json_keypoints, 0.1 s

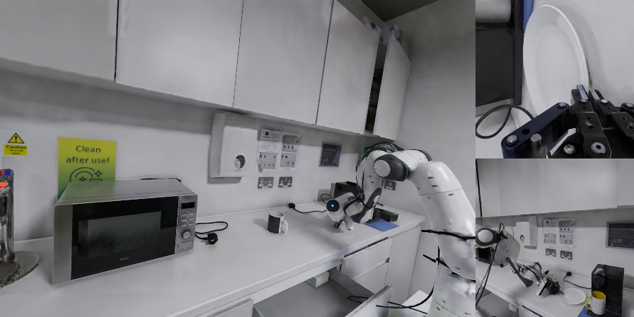R 597 -305 16, 30 -81 -50, -17 47 -86, 5. Camera -132 960 489, 86 -50 -9, -49 -87 10
{"arm": {"points": [560.4, -207.9, 76.2, 599.0, -311.0, 26.8, 594.7, -299.2, 5.1]}}

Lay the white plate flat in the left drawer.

{"arm": {"points": [557.7, -205.2, 99.0, 595.8, -307.2, 47.5, 592.3, -297.8, 30.2]}}
